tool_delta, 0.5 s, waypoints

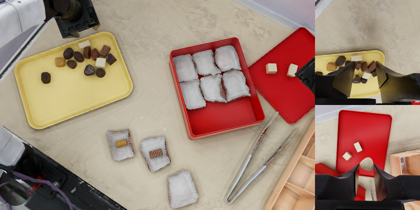R 381 627 244, 47 73 49, 70 3 -72, 32. L -205 678 409, -3 90 43, 94 -12 32, 52. Camera 751, 0 96 27, 100 0 0

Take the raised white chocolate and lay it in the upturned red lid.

R488508543495501498490 L498484497507499499501
